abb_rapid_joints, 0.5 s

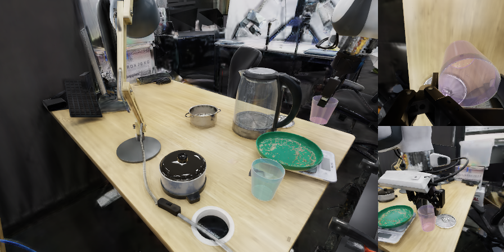R joints -8 2 -23 -154 23 164 -59, 378 -238 138, 18 -1 -98, -8 100 -3, 75. Camera 209 526 406, 66 -58 -49, -67 -74 -2
MoveAbsJ [-8.1,2.4,-22.6,-154.3,23.1,164.5,-58.6], vmax, fine, tool0;
g_MoveTo 74.5;

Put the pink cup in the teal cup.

MoveAbsJ [-9.3,-14.5,-17.7,-167.1,6.5,161.2,-41.6], vmax, fine, tool0;
g_MoveTo 35.1;
